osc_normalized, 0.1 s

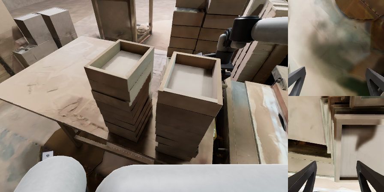R 536 -238 148, 0 -4 -100, 99 -17 0, 57. L 219 470 -151, 15 50 -85, 37 -83 -43, 89. Base. Camera 63 61 531, 70 0 -72, 0 -100 0

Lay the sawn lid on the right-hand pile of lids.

[-0.013, -0.029, 0.121, -0.007, -0.011, -0.005, -0.34, 0.000, 0.000, 0.000, 0.000, 0.000, 0.000, -0.98, 0.000, 0.000, 0.000]
